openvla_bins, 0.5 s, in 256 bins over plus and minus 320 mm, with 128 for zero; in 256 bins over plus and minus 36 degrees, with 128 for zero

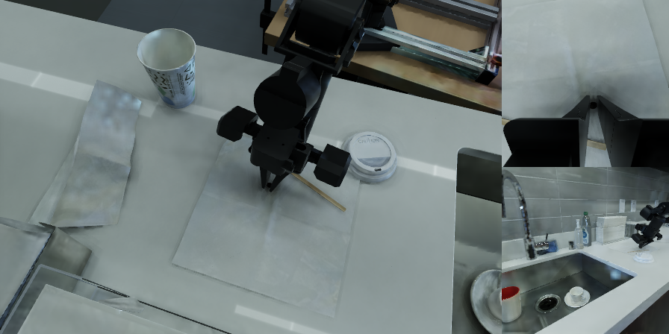R 30 24 550, -23 79 57, -89 -41 20, 6. Camera 516, 2 -46 -89

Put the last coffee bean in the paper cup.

128 123 120 128 128 128 13
